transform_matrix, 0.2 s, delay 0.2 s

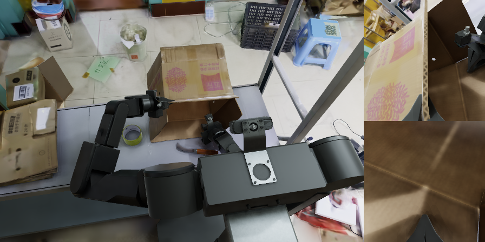R 419 18 15, 80 33 -50, 38 -92 0, 0. L 422 155 237, 28 -87 -40, -76 4 -64, 2. Camera -194 203 1113, 51 -7 -86, -15 -99 0
right matrix: 0.457 0.381 0.803 0.419 0.190 -0.925 0.330 0.018 0.869 0.002 -0.495 0.015; gripper: 0.000
left matrix: -0.580 -0.763 0.285 0.422 -0.485 0.043 -0.873 0.155 0.654 -0.644 -0.395 0.237; gripper: 0.002

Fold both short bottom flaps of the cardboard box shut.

right matrix: 0.468 0.381 0.797 0.419 0.195 -0.925 0.327 0.015 0.862 0.002 -0.507 0.012
left matrix: -0.644 -0.679 0.351 0.423 -0.505 0.033 -0.862 0.201 0.574 -0.733 -0.364 0.242; gripper: 0.000
